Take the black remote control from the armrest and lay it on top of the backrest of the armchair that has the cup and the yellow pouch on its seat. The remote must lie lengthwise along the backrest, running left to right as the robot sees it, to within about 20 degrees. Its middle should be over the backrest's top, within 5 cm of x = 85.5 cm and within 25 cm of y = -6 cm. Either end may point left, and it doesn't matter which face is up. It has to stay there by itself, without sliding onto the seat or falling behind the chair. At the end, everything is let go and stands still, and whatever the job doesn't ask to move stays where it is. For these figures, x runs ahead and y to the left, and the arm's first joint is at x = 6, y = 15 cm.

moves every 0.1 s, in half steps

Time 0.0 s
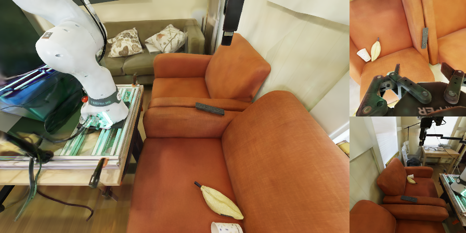C547 R530536348507598518526480595088e410460366

R507514511500500500486
R511530523500500500486
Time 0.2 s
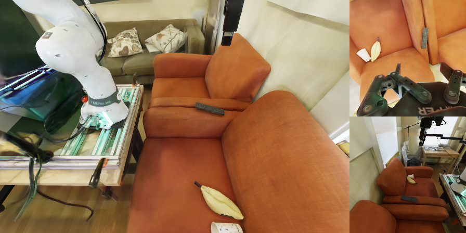C547 R531536349506598518526481595080e410460366

R520552540498500502489
R526568553498500504500
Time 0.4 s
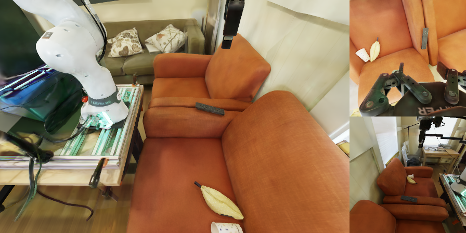C547 R532540351506598518525481595074e412460366

R529578562495500506500
R523560547
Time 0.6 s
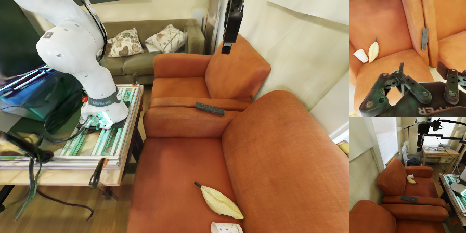C547 R534545356504599517524483596074e415460367

R523560545498502504500
R523560545496502504500
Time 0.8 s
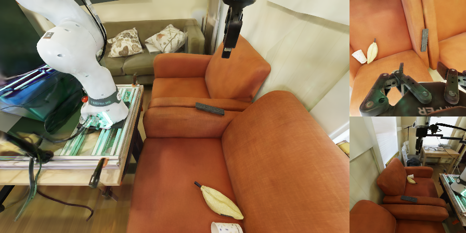C547 R535549359502599516524484596074e418460367

R524568551495502506500
R519556542
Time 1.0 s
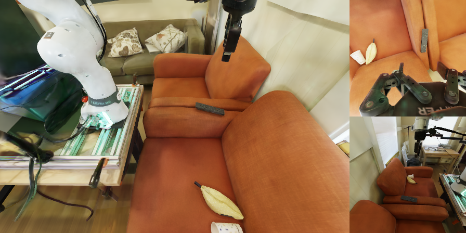C547 R537554362501599515524485596074e420460367

R521562545495500506500
R523564543495500506500
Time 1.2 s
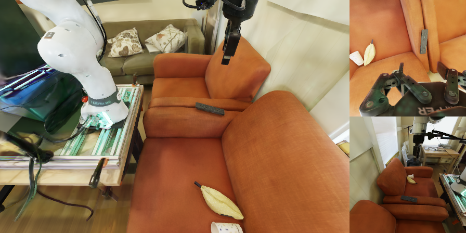C547 R538558366499599514523487596074e424460367

R525572549493500505500
R520558539496502504500
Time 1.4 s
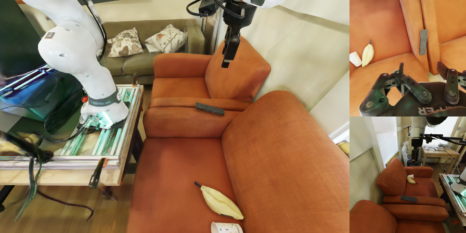C547 R540563369498599513523488597074e428460368

R520562539493500505500
R520566539493500505500
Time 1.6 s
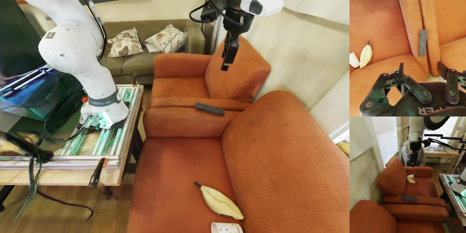C547 R541568372496599513523489597074e431460368

R523574545491500505500
R520558535491500505500
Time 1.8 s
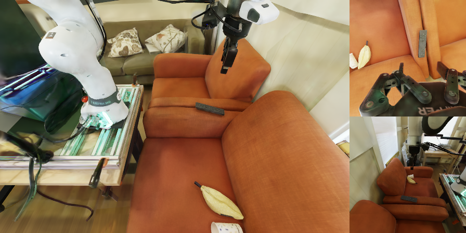C547 R542573376494599511522490597074e435461369

R522562535491500505500
R526564535491500505500
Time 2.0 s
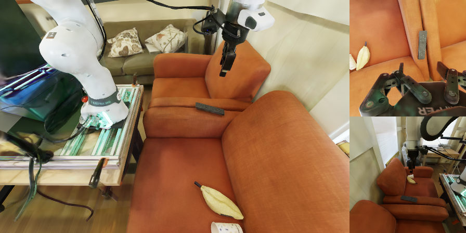C547 R543578379493599510522492597074e439462369

R532570540491500505500
R526556533493500505500
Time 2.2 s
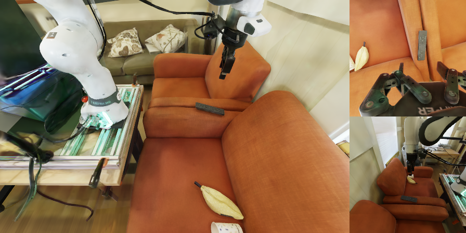C547 R544583382491599508521494597074e443463370

R528562535493500505500
R528566535493500505500
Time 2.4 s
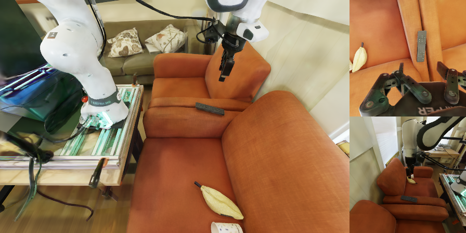C547 R545587384490599508521495598074e448464370

R530576540491500505500
R527560531491500505500
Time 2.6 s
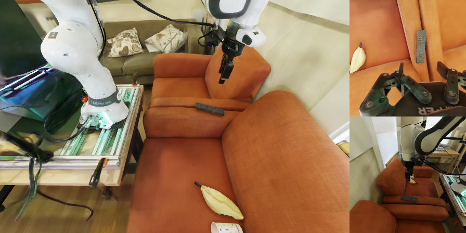C547 R546592387488599506521496598074e452466371

R526566533491500505500
R526570533493500505500
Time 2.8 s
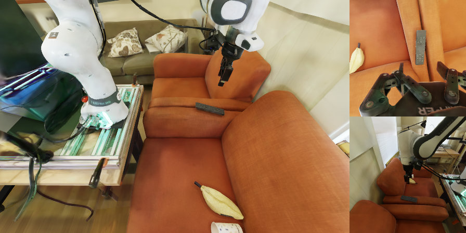C547 R547597390487599505520498598074e457468372

R528578537493500505500
R525564529493500505500
